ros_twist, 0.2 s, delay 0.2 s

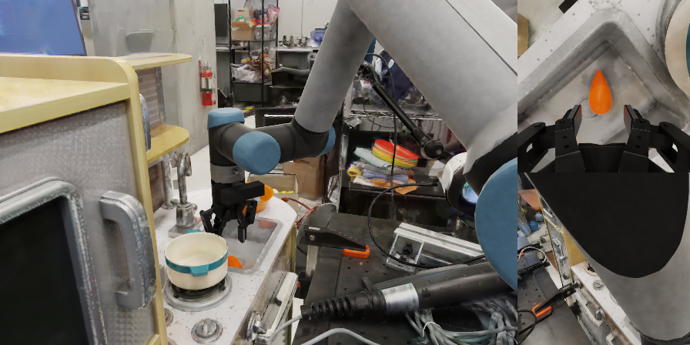R 572 -286 22, -1 -1 -100, 59 81 -1, 49. Camera 224 410 483, 35 -87 -36, -93 -37 0

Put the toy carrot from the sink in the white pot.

twist: {linear: {x: -0.002, y: -0.002, z: -0.012}, angular: {x: 0.01, y: -0.02, z: 0.03}}
gripper: {position: 0.049}
